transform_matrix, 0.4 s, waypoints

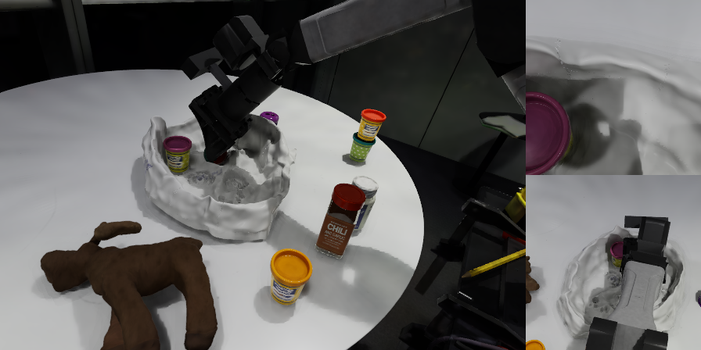R 573 93 30, 59 21 -78, 33 -94 0, 39. Camera 213 468 348, 45 -69 -57, -78 -62 13
matrix: 0.739 0.328 0.589 0.573 0.255 -0.945 0.205 0.093 0.624 -0.001 -0.782 0.030; gripper: 0.039

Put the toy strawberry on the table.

matrix: 0.747 0.319 0.584 0.569 0.250 -0.948 0.197 0.080 0.616 -0.001 -0.787 0.086; gripper: 0.027
